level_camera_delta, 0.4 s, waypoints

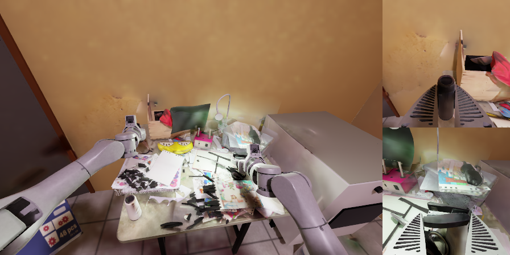R 281 570 567, 14 58 80, 99 -9 -10, 107. L -294 501 727, -20 42 88, 97 0 23, 38. Base. Camera 648, 1 55 83, 100 -2 0

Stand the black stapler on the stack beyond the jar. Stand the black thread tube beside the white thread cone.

R504497495500484487490 L510501478500501500462 B500500500
